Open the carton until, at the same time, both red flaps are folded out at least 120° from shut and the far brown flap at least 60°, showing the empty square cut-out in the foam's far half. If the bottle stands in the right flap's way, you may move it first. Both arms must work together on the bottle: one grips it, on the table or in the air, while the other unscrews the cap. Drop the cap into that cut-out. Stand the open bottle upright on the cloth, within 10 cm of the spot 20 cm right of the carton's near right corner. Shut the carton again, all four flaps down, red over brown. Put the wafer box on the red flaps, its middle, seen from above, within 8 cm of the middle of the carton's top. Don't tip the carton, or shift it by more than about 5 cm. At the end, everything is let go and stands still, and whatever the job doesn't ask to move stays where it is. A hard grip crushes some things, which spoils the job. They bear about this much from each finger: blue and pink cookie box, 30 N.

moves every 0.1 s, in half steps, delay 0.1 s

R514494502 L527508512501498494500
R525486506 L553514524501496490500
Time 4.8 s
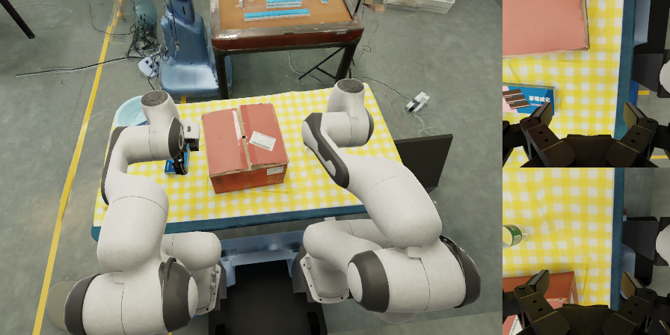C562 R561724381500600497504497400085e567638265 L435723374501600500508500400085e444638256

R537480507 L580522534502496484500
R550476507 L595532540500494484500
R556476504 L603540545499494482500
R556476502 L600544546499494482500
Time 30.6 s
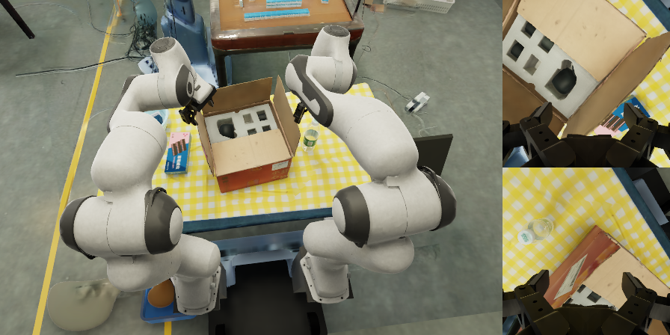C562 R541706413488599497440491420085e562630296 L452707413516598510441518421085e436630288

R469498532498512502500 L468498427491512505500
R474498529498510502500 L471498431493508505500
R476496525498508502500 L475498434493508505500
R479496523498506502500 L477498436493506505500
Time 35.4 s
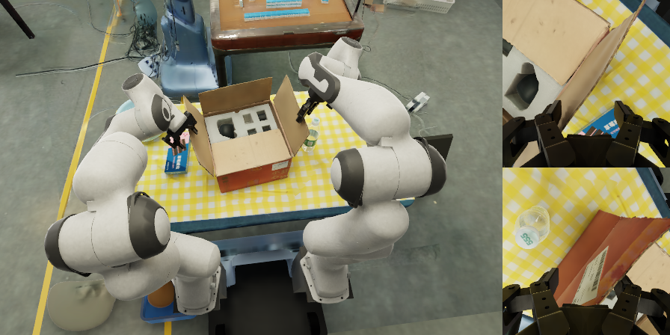C562 R547726425469595492438473426064e565631315 L435727401529595506439524424063e430631283

R507518519496496512500 L503500478506500483500
R509518520496496512500 L503500480508500483500
R515518522496496512500 L501502480508500483500
R517520523498496512500 L501504478508498483500
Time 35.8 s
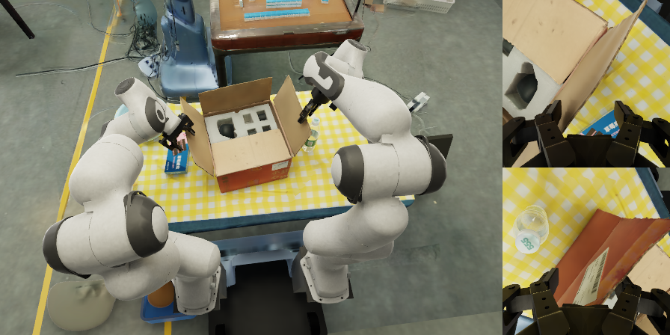C562 R548727426464593491440470426064e565631317 L433728400533594507440527425063e429631283

R517520523498496512500 L501504480508498483500
R511518520499496510500 L505502480506498485500
R505514519497496506500 L508498483506498487500
R501512518499494504500 L512496484506498489500
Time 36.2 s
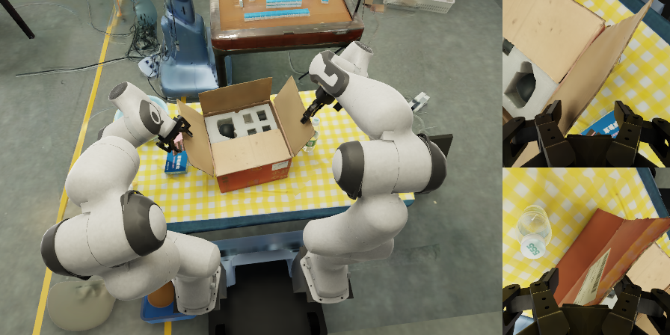C562 R550729426461592490441467427064e566632319 L431730399536593508441530425063e428631283

R497508518499494504500 L516494486505500491500
R497508518499496504500 L516494486505500491500
R498508516 L516494486505500491500
R500510516 L516494486505500491500
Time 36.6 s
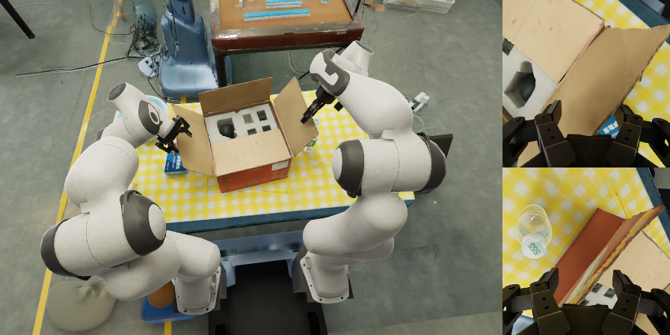C562 R550729427460591490441467426064e566632320 L431730399537593508441530425063e428631282

R500510512 L514494486505498493500
R501506506 L510494487505498495500
L506494489
R500496498 L503494494
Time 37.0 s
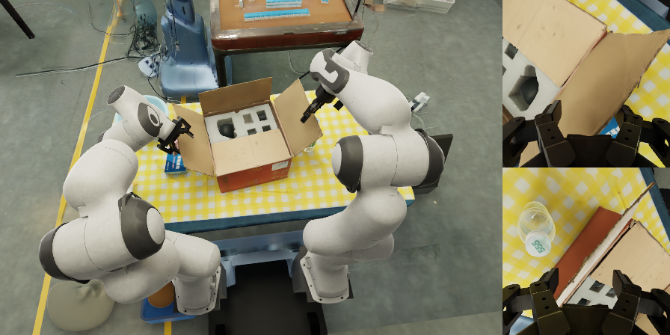C562 R550730429460591489443465426064e567633323 L433730398540591510442533425063e428632281

R499494496
R499494496
R499496496 L497502504
R499496494 L497504504
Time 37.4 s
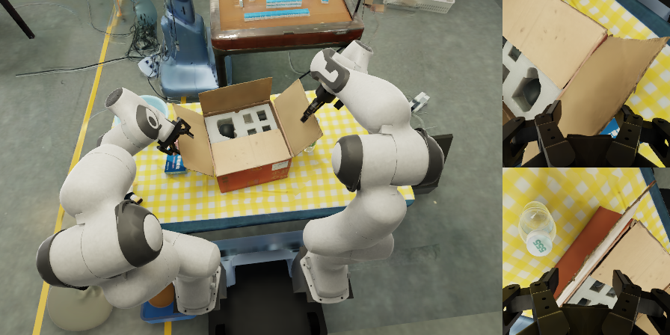C562 R550730429459591489443465426064e567633323 L433728397541591511443535426063e427632278

R499496494 L497504504
R499496494 L497504504
R499496494 L497504504
R499496494 L497504504
R499498494 L497504504
R501502494 L497504504
R501504496 L497504504
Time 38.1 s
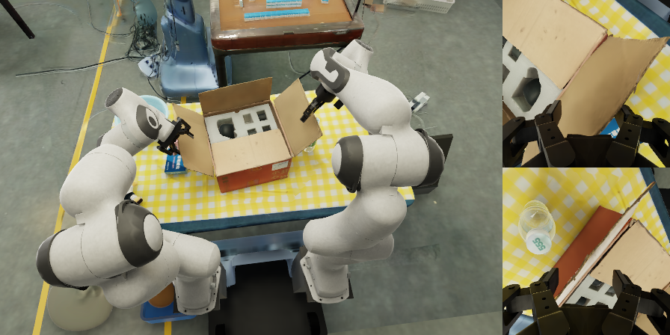C562 R550729429459591489443466425064e567632322 L433728397541591511443535426063e427632278

R501504496 L497504504
R501504496 L497504504
R500504498 L499504504
L499502504
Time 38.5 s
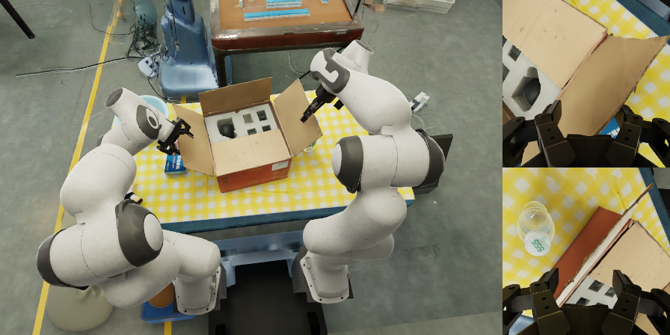C562 R550730428459591489443465425064e567632322 L433729397540591512443535425063e427632278

hold
hold
L498496502
L498496502
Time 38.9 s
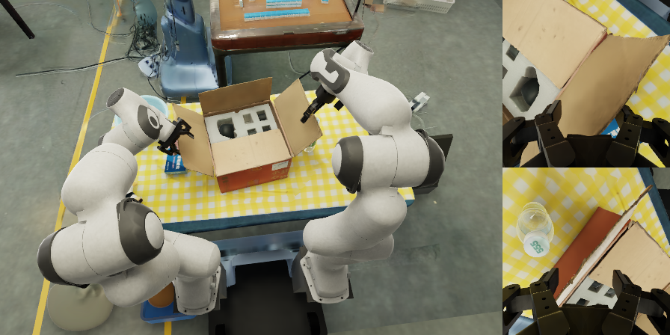C562 R550730428459591489443465426064e566632322 L433729397540591511443534425063e428632279

L498496502
hold
hold
hold
hold
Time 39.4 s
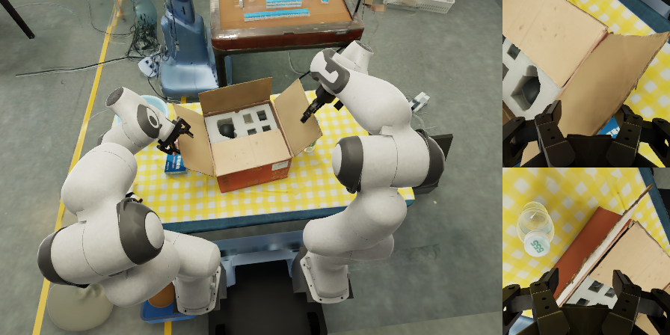C562 R550730428459591489443466426064e566632322 L433729397540591512443534425063e428632279

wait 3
R480488495503500490500 L522488501497502510500
R463478489505500480500 L539478508493502519500
R446470482506498471500 L555470512490500527500
R439466477509496465500 L561466513489500533500
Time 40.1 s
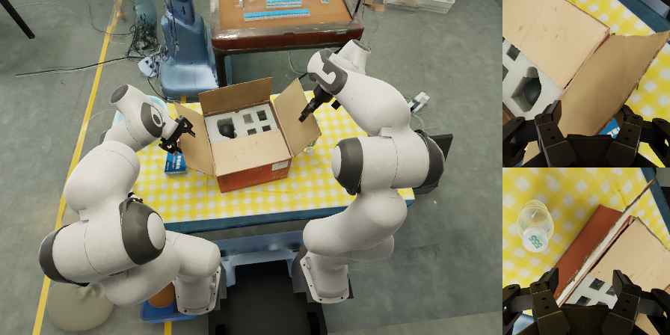C562 R547728429463592491441468426064e566632320 L436728398536593510441531425063e429632279

R437470475509496465500 L559472514491500533500
R443478476509496465500 L553478513491500533500
R451488477509498467500 L548486515492498531500
R454492481507498467500 L546488517492498531500
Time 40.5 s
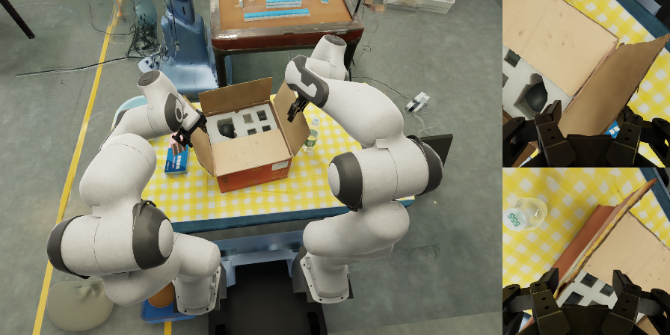C562 R535723425480598495437483424064e562631313 L447723400520598505437517425063e433631281

R475472488505498477506 L528466514495498523506
R493446495502498484506 L513442510496498516506
R512422502501498492516 L493418505499498508516
R525404506499498494511 L484400502501498504511
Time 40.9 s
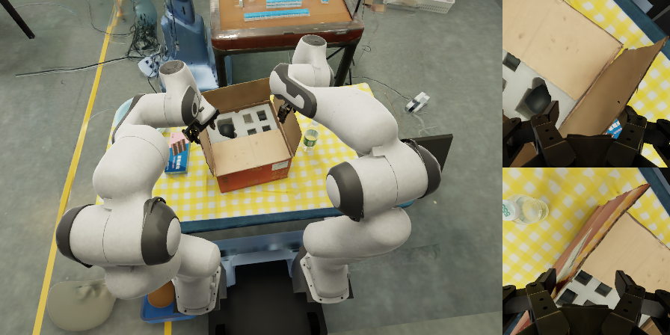C562 R530720423487599498436490424070e561630310 L452719402512599502435510424070e435630284

R545414508504494503515 L496408499506502499515
R561434511507492509506 L510418497509508495505
R583472510511486520500 L537442493512516490500
R594500507514480528500 L562460491514522484500
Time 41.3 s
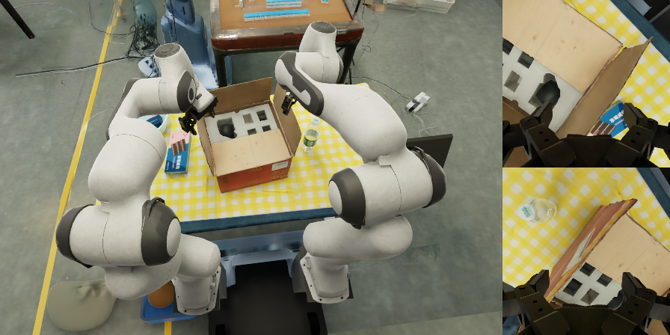C562 R534708424485599502437492423085e562630305 L453708404513599503434511426085e435630283

R583516502512482526500 L564472487512522484500
R583528502516482527500 L570478490515524482500
R579528499518480529500 L572478494519524480500
R563522499518482527500 L561478497519520480500
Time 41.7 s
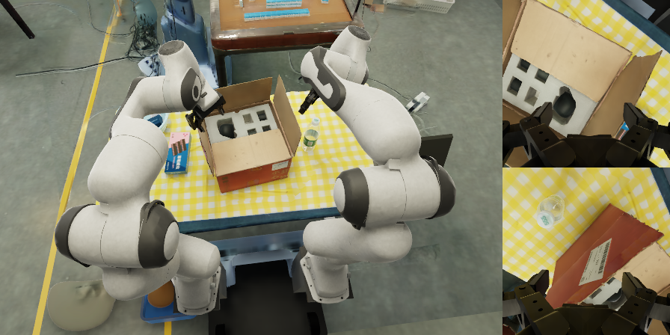C562 R547710426471595507444489418085e564630303 L462705405520598504427518434085e435630283

R573522500518482527500 L565480495519522480500
R577520501520482529500 L570482494519524478500
R566516503519482525500 L560486492519520480500
R574520504520482527500 L564486493519522480500
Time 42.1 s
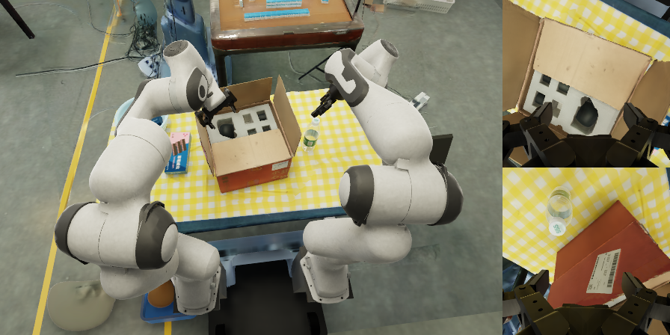C562 R558713425456589513451489413085e567630302 L472703406528596508422528444085e434630283

R578524507520480529500 L566486491519522478500
R565524509517482525500 L558486492517520480500
R573528510516480527500 L562486493517522480500
R577532515518478531500 L567486495517522478500
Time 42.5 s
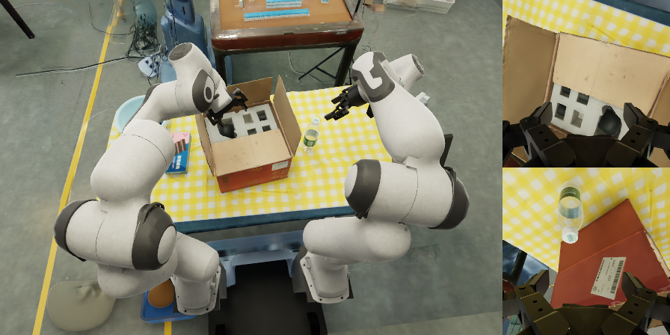C562 R569715425444580520458493410085e570630303 L482702407537592510419537455085e433630284

R565526515514478526500 L559488496517520480500
R576532521516478529500 L565490499517522480500
R579538525520476531500 L570490502519524478500
R563532527517480525500 L556492504515520482500
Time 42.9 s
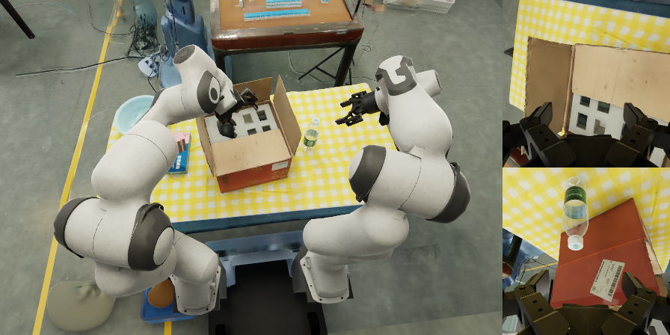C562 R579719424431569522465496406085e573631310 L492700406546588511418547467085e432630285

R561552527514482528500 L562494507515520482500
R553568528514484532500 L567492510517522480500
R539558526512484528500 L557492510515518482500
R533576523510488530500 L559490512514518484500
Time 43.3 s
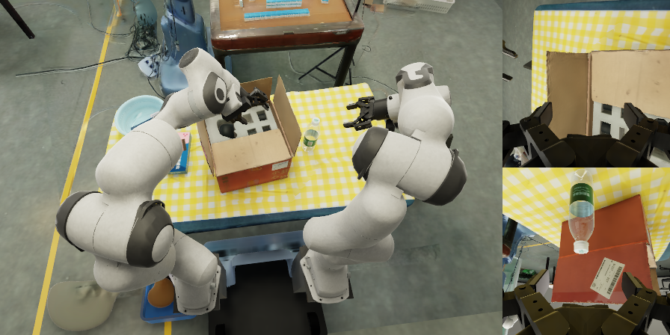C562 R586725425420556524471499404085e577633322 L502699406555583510419555479085e432630287

R527584522510490532500 L559488514514518484500
R520584519510490532500 L560484517514518484500
R518594517512490532500 L542486516512512488500
R516600516511492534500 L524490514509506491500
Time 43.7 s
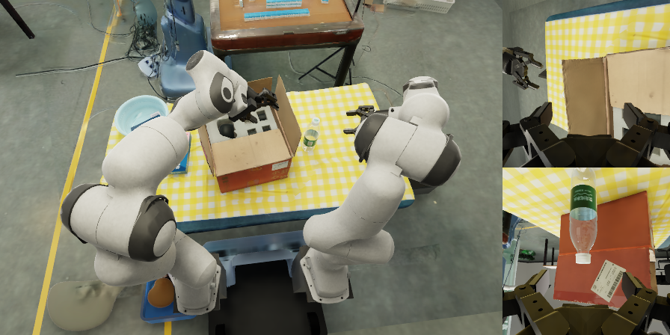C562 R589737425412540525472499404085e583640337 L512698407562578508422562491085e434630290

R512602518511492534500 L509490511507502495500
R508604517511492536500 L501490510507500495500
R503606519513492536500 L499488508505500495500
R503598519513492534500 L501488506505500495500
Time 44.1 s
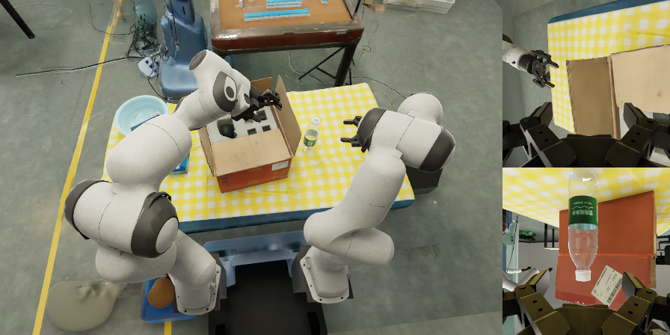C562 R589749426407525527472498404085e590649348 L513698408562578508423563492085e434630292

R506574517511492526500 L501490504
R496558518509492521500 L502494500
R489542521510492518500 L500496498
R481532520510492516500 L501498496
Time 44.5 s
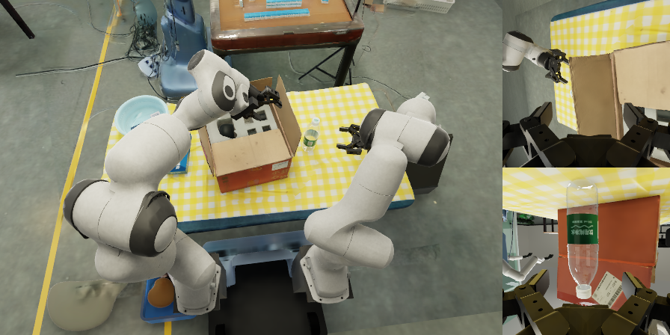C562 R587761426405512527472497404085e596660357 L513697409564577509424564493085e434630292

R481528518509492511500 L499498496
R486528514509494511500 L499498496
R490526513509494509500 L497498495
R494524511509494509500 L497498495
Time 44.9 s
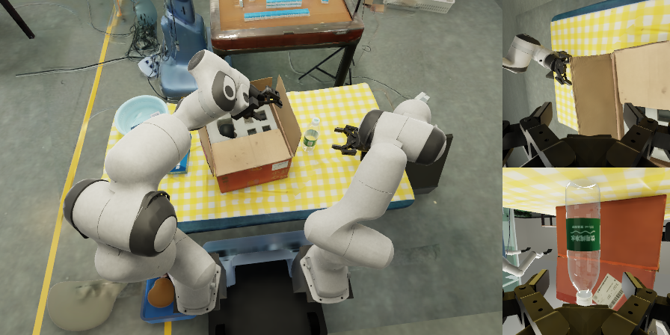C562 R583764428404507527473498404085e597664360 L513697409564576509424564494085e434630292

R497524510507494509500 L497498495
R497524510507494509500 L497498495
R497524510507494509500 L499498496
R499520508507496507500 L499498496
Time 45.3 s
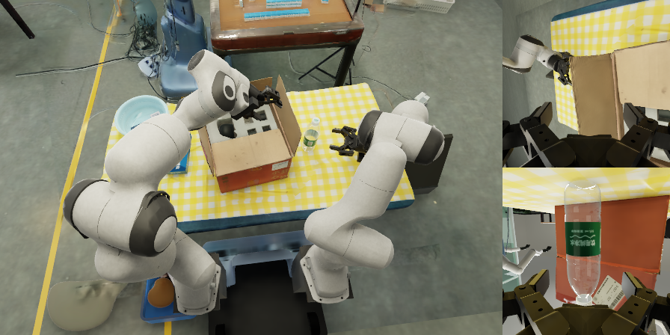C562 R581766429404504526474498404085e598666361 L513697409564576509424564494085e434630292

R503516508507496507500 L499500496
R507512507507496505500 L499500496
R507510507505494505500 L499502496
R509510505505494505500 L499504496
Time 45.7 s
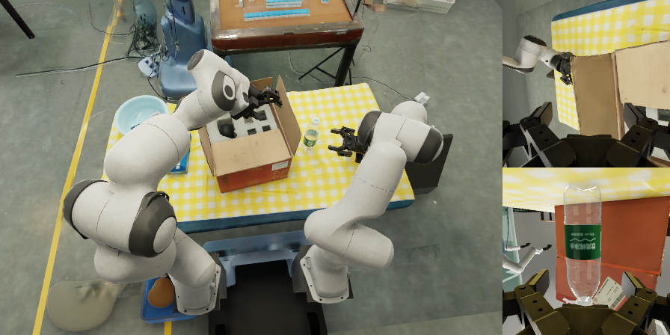C562 R581767429404502527473498404085e598668362 L513697409564576509424565494085e433630292

R507510505505494505500 L499504496
R507512505506496503500 L498502498
R506512503
R504508503
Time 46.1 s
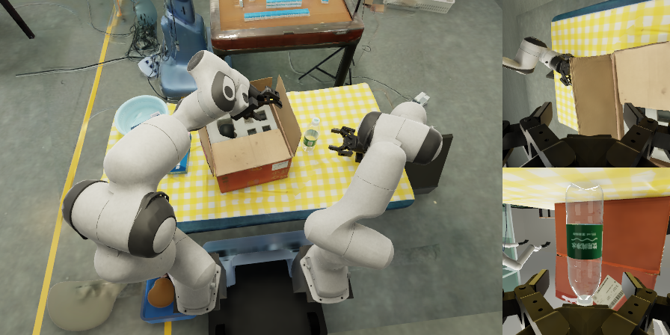C562 R581768429403500525475499403085e599670363 L513697408564576509424565494085e433630292

hold
R500496500
R500492498
R498494498
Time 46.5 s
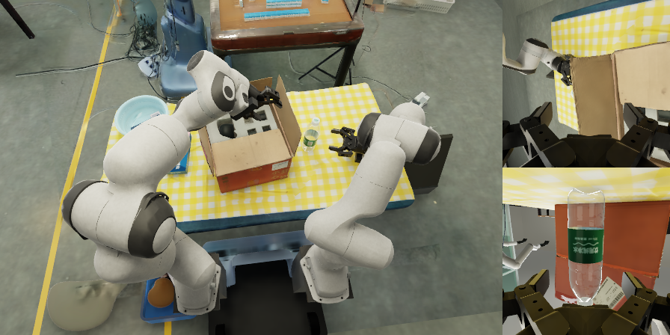C562 R582769430403499525475500403085e600672364 L513697408564576509424565494085e433630292

R499494496
R499494496
R499494496
R499494496
R499494496
R497496495
R497498495
R495500493
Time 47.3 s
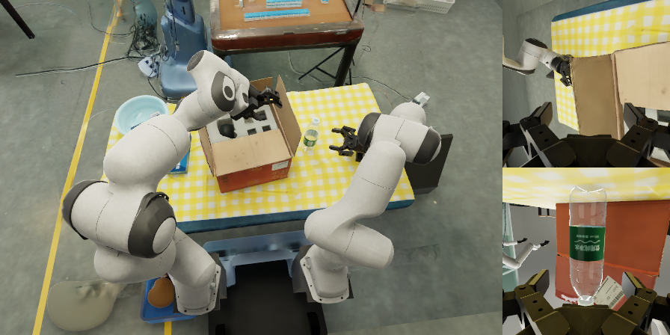C562 R582768430403500525475501403085e600671364 L513697408564576509424565494085e433630292

R495502495
R497502495
hold
hold
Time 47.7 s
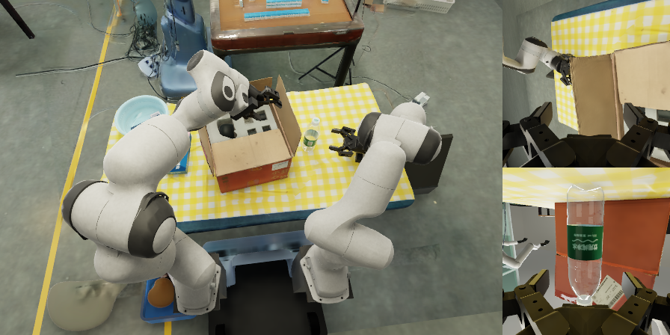C562 R582768429403499525475500403085e599671363 L513697409564576509424565494085e433630292

hold
R500504502
R500504502
R500504502
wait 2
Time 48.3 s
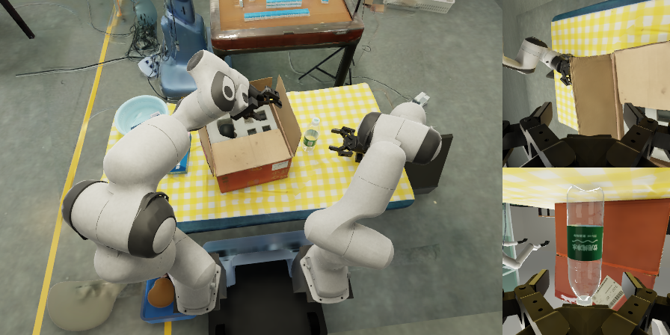C562 R581768430403500525475500403085e599671364 L513697409564576509424565494085e433630292

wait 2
R479500509
R455500516
R432500523
R415498528
R404496533
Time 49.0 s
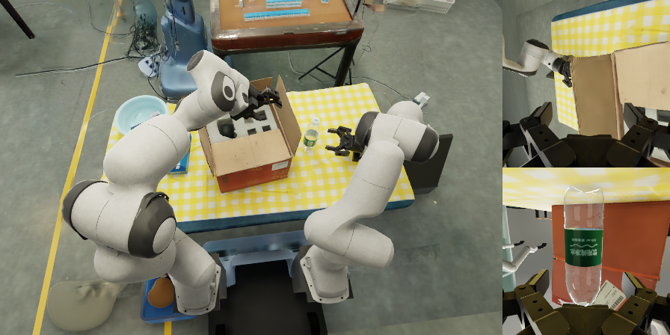C562 R576769431403501523477500403085e597670364 L513697408564576509424565494085e433630292

R402494533499506504500
R405492531499506504500
R409492530499506504500
R438492524499508504500
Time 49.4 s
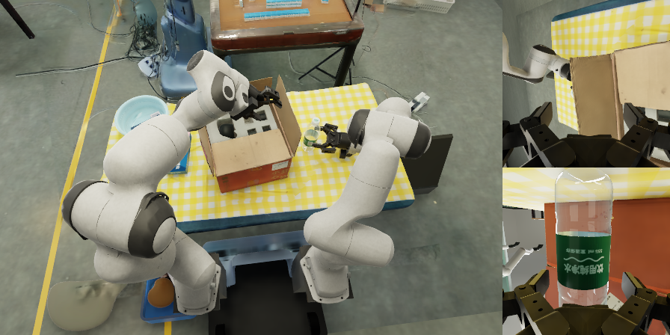C562 R560769435402502521479500402085e591668366 L513697408564576509424565494085e433630292

R465492517499508504500
R488492512499510504500
R500492512499510504500
R500492512501510504500
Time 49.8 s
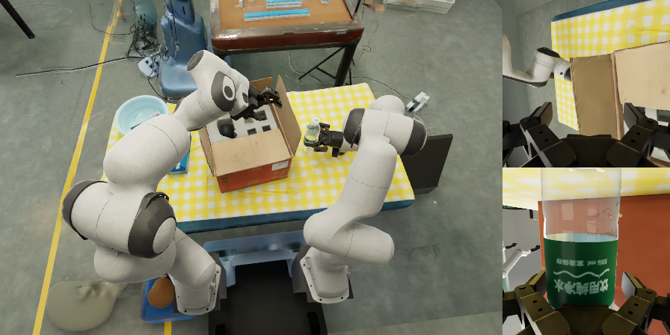C562 R555769436402502520480500402085e588667366 L513697408564576509424565494085e433630292

R498492512501510504500
R498492512501508506460
R498492512501508504460
R498492512501508504460
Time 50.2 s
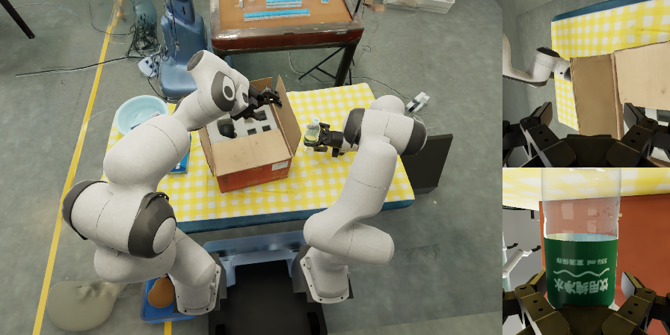C562 R555769436402502521479500402069e588667366 L513697408564576509424565494085e433630292

R498492512501508504460
R498494512501508504460
R499494510501506504460
R499496506499504504460
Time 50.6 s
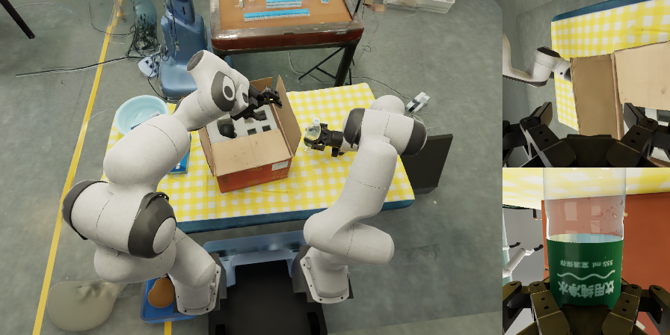C562 R554769437403501523477500403046e588667366 L513697408564576509424565494085e433630292

R502496502500504502460
R504498501
R504498501
hold
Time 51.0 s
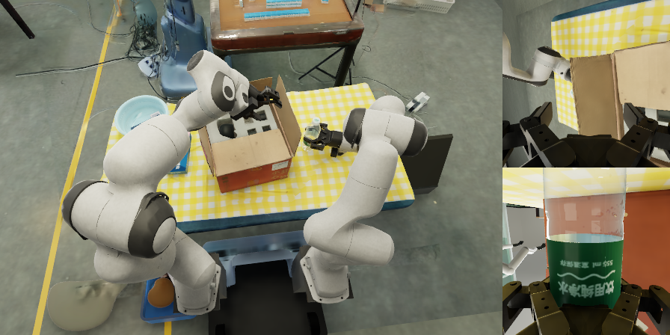C562 R554768437403500525475500403045e589667366 L513697408564576509424565494085e433630292

hold
R498470500
R498442500
R500414498
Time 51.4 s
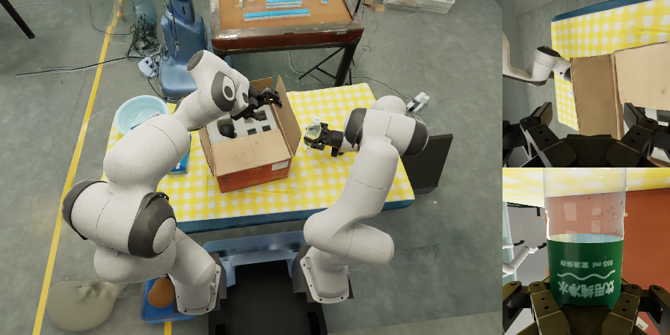C562 R555766437403500525475500403045e588664364 L513697408564576509424565494085e433630292

R500424498
R508422487497494490490
R515426478497488481490
R527438465495480467490
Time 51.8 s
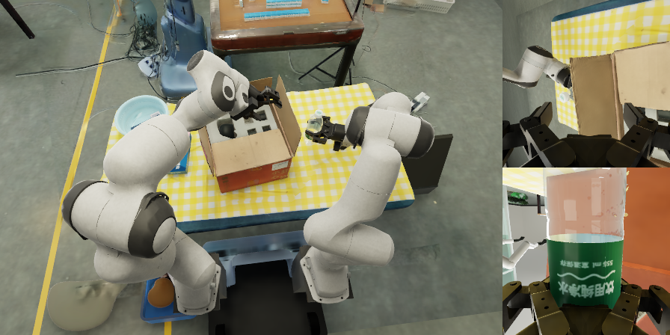C562 R555754438403502524476502403045e586657358 L513697408564576509424565494085e433630292

R536444459494474457490
R538450457493474452490 L529500508
R536456459493474452490 L558500516
R525470467493478463490 L564500519
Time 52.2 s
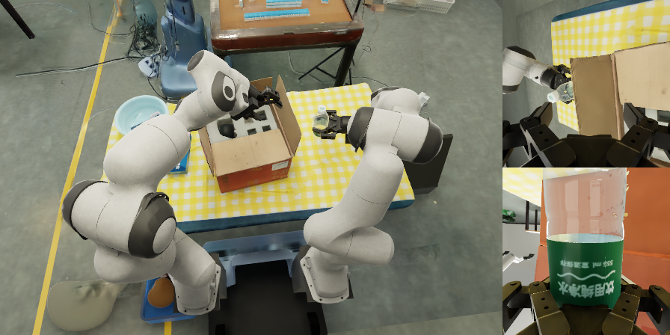C562 R560747434403520515486505401045e584649350 L513697408564576509424565494085e434630292

R523476467493478465490 L583502530
R525480465493476463490 L595504540
R525488469493480467490 L587506543
R530480472493480465490 L595506546
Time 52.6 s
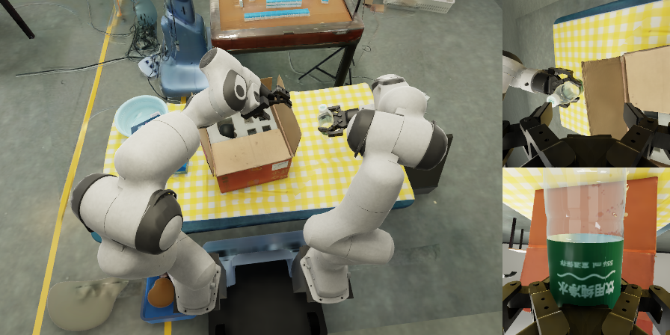C562 R564741429408538504497505400045e580642342 L524696409563577508423564495085e438630296

R534472473493478461490 L600506546500494498500
R532476476495480465490 L587502543500494498500
R533470480495480463490 L591502543500494498500
R533472480495482465490 L587502541503494496500
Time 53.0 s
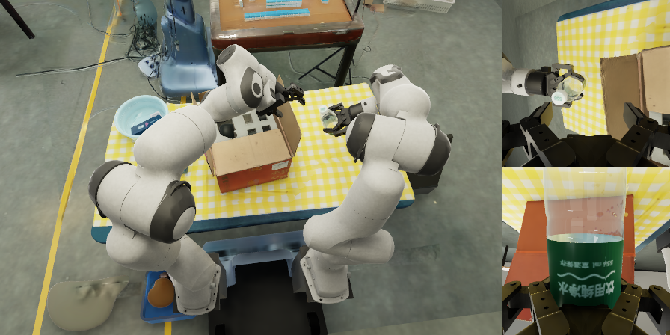C562 R568737424415552497507504400045e578639337 L535697412563578507423563495085e444630302

R535476483493482465490 L585500540503494496500
R528484490494486473490 L566500534503496496500
R521492497494490483490 L560500531
R516500500493494489490 L554500530501496496500
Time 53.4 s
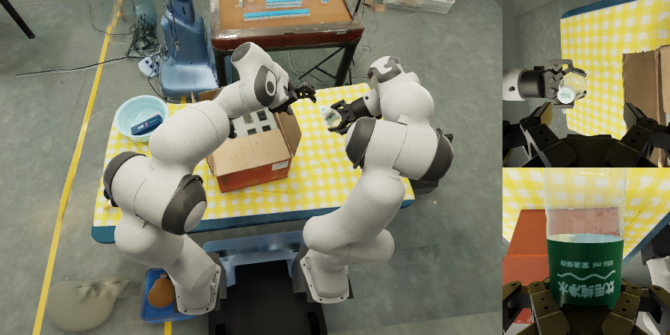C562 R570733422421561492513503401045e576637332 L542697414563578508423563495085e448631306

R516508500493496491490 L550500529501494496500
R516508502493496493490 L549500527501494496500
R514508502493496493490 L547500525501494496500
R511506506495496495490 L545500525503494496500
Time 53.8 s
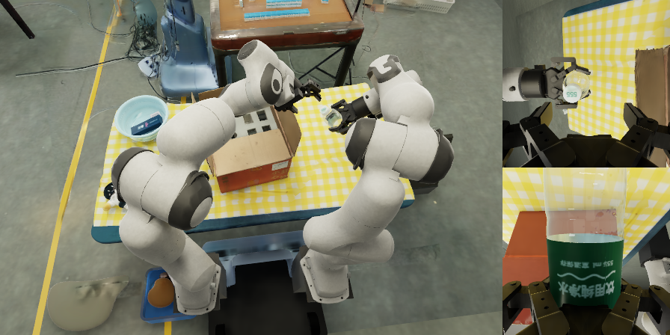C562 R571733421423563491514502401045e576636332 L547697416563578508423563495085e450632308

R507504507496498497490 L543500522503496496500
R503504507 L541500522503496496500
R502506502 L539500522
R500504498 L533500521501494496500
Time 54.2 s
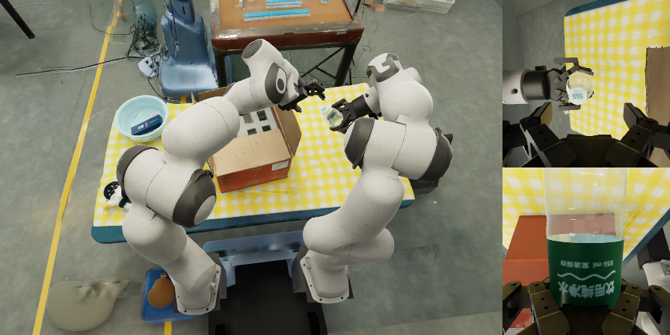C562 R572733422424565489514501401045e576637333 L550697417563577508423563495085e452632310

L528502518501494496500
R501498496 L524502517501494496500
R500494498 L522500515503496496500
R500494498 L522500515503496496500
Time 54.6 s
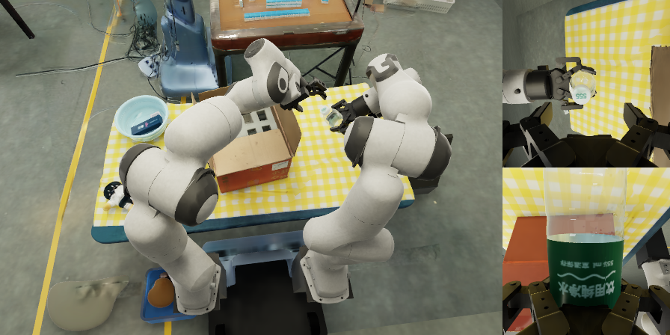C562 R572734422424564488515499401045e576637334 L551697417563578508423563494085e453633311

R500496498 L522500515503496496500
L520502513
L515502510
L505502507
